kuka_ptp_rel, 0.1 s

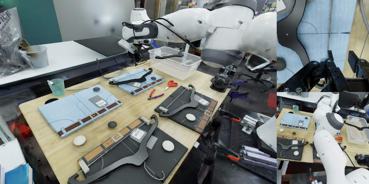R joints 23 80 -67 -57 63 115 73, 806 -152 114, 13 -19 -97, 97 -20 17, 33. Camera 308 608 481, 42 -71 -56, -83 -55 7

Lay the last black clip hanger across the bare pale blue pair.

PTP_REL {A1 -0.80, A2 -0.51, A3 -0.25, A4 -0.14, A5 -0.08, A6 -0.25, A7 -1.18}
GRIP(32.2)
